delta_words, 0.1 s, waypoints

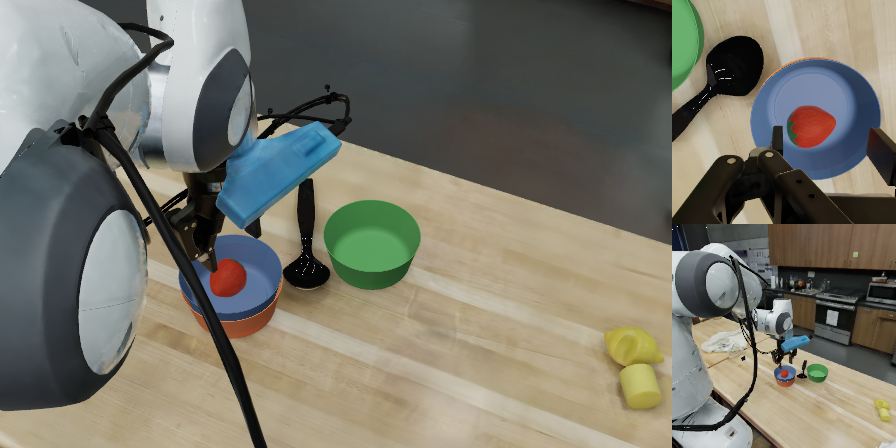R -116 758 667, 2 100 0, -66 1 -75, 64. Camera 876, 0 73 68, 100 0 0

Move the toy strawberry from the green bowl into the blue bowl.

R left 4 up 15 away 4 tipleft 1 close 1
